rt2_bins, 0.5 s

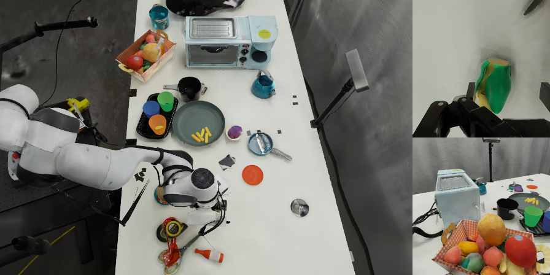R 566 -461 39, 6 -6 -100, -89 45 -8, 78. Camera 447 -711 1207, 17 42 -89, 93 -36 1

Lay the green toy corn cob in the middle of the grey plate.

0 129 128 122 128 127 128 30
